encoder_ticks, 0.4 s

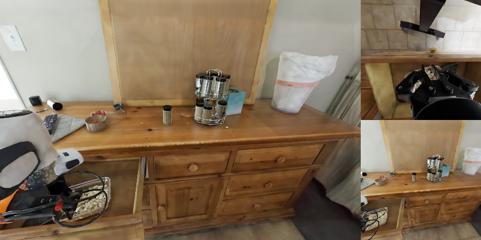R joints 7 22 -4 -163 -5 184 -4, 323 26 -118, -3 0 -100, -24 97 0, 29. Camera 98 -328 369, 88 5 -48, 8 -100 5
2133,2304,2006,192,1997,4142,2000,29

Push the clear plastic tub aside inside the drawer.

2139,2495,2009,287,2001,4234,2008,24
